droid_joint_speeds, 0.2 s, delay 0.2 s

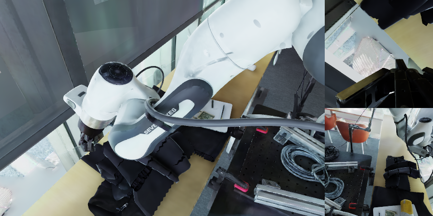R joints 29 51 -6 -87 0 168 -23, 749 331 175, 45 15 -88, -70 66 -25, 0. Camera 298 551 747, 40 -60 -69, -83 -55 0

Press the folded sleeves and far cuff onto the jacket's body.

[-0.15, -0.01, 0.13, 0.02, -0.05, -0.05, -0.23, 1.00]
